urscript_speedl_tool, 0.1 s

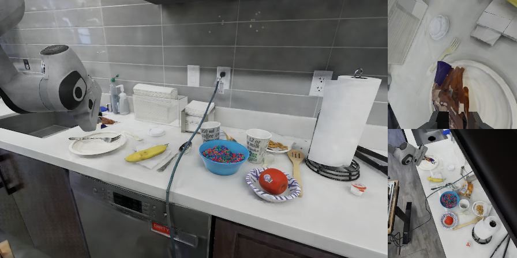R -359 246 707, 3 84 54, 16 53 -83, 11. Camera 400, 1 38 92, 100 -1 0

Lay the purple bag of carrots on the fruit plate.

speedl(in_tool([-0.054, 0.026, 0.055, 0.00, 0.00, 0.00]), a=5)
rq_move(235)
